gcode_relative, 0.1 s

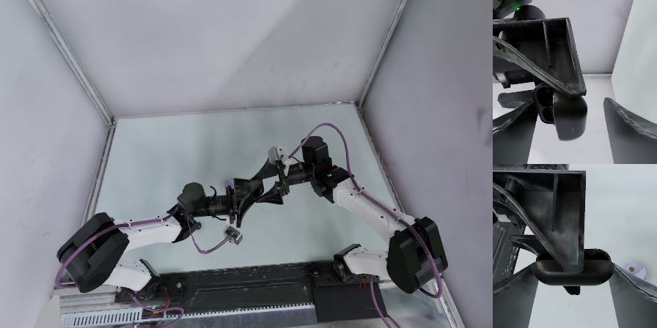R 212 -46 231, -5 98 -18, 100 5 0, 68. L 204 -45 227, 1 -100 0, -1 0 -100, 65. Camera -186 2 956, 56 -3 -83, -7 -100 -2

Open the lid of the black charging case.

T1 G91 G1 X-0.3 Y0.2 Z-0.3 A0.0 B0.0 C0.0 S26.9
T2 G91 G1 X-0.1 Y0.3 Z1.1 A-0.2 B-0.1 C0.1 S80.8
